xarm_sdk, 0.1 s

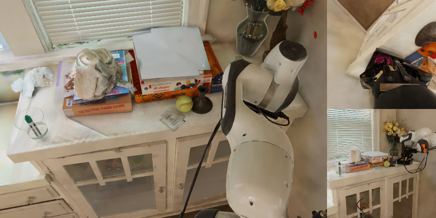R 653 -558 52, 31 -17 -94, 79 60 15, 23. Camera 236 -7 757, 57 -26 -78, -42 -91 0
arm.set_servo_cartesian([652.9, -558.2, 52.4, 171.0, 18.5, 124.4])
arm.set_gripper_position(223)

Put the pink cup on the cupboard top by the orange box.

arm.set_servo_cartesian([661.2, -565.3, 42.2, 171.0, 19.9, 124.2])
arm.set_gripper_position(225)
